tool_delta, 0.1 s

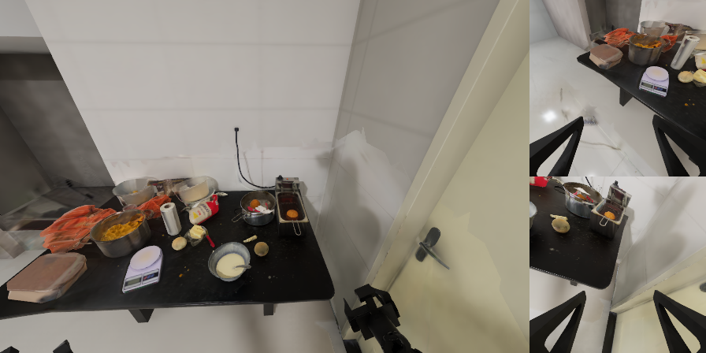R 301 592 293, -1 42 91, 91 -38 18, 89. L -528 577 140, -64 42 64, 70 0 71, 89. Base. Head 0 29. Camera 862, 0 48 88, 100 0 0

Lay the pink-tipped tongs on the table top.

R500500500 L500500500500500500500 B508506500
